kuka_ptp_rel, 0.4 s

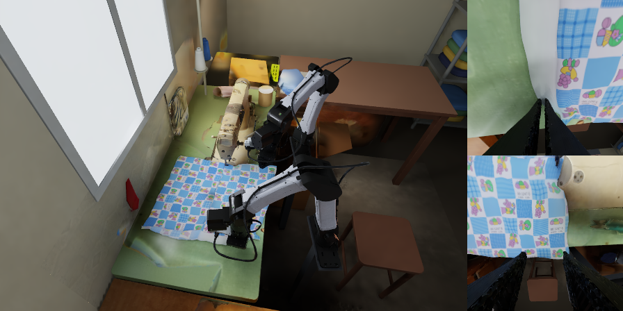R joints 40 79 54 -58 9 52, 204 -90 105, 19 -4 -98, -23 -97 -1, 57. L joints 3 106 66 -52 2 18, 312 242 39, -2 -4 -100, -27 -96 5, 8. Camera 337 680 964, -1 -68 -73, -100 1 0

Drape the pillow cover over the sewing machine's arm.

R: PTP_REL {A1 0.32, A2 5.71, A3 3.95, A4 1.36, A5 -3.25, A6 0.73}
R: GRIP(56.4)
L: PTP_REL {A1 4.03, A2 0.98, A3 5.79, A4 -5.56, A5 2.14, A6 4.29}
L: GRIP(0.0)
